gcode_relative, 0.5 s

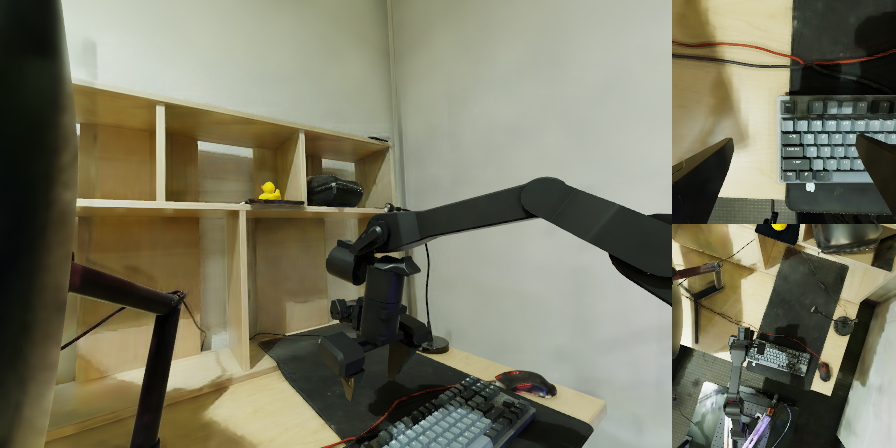R 478 86 146, 23 1 -97, 3 -100 0, 86. Camera 145 374 373, 82 -57 6, -57 -82 -4

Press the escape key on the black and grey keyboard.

G91 G1 X0.3 Y0.6 Z2.0 A0.1 B-0.2 C0.1 S86.0
